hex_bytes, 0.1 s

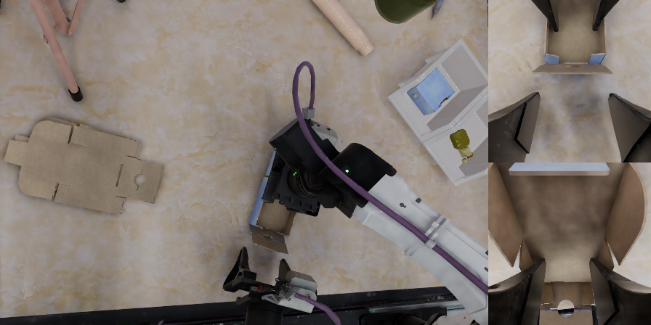R 236 689 -28, 0 100 -2, 95 -1 -32, 49. L 198 665 -136, 26 45 86, 95 1 -30, 77. Camera 703, 24 97 6, 97 -24 0

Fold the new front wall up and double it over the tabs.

8008008008008008007337FA80180C8088057FC2E5
